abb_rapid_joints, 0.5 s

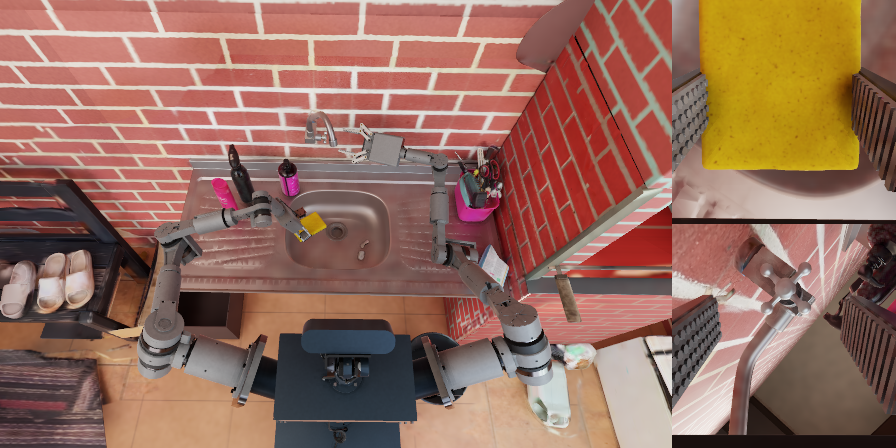R joints -39 98 123 -56 68 76 65, 709 -5 282, 36 92 -14, -76 20 -62, 61. L joints 21 72 -38 -97 -66 85 -26, 481 136 73, 19 -29 -94, -82 -57 1, 62. Camera -137 24 1246, 48 0 -88, 1 -100 1
T_ROB_R: MoveAbsJ [-38.8,97.6,122.9,-55.5,68.1,75.9,64.7], vmax, fine, tool0;
T_ROB_R: g_MoveTo 61.2;
T_ROB_L: MoveAbsJ [20.8,72.1,-38.1,-96.5,-65.9,84.7,-25.7], vmax, fine, tool0;
T_ROB_L: g_MoveTo 62.5;

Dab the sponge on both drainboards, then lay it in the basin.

T_ROB_R: MoveAbsJ [-39.1,97.6,123.0,-55.5,68.2,75.6,64.5], vmax, fine, tool0;
T_ROB_R: g_MoveTo 63.2;
T_ROB_L: MoveAbsJ [21.8,86.0,-32.7,-79.2,-56.9,75.7,-22.6], vmax, fine, tool0;
T_ROB_L: g_MoveTo 58.2;
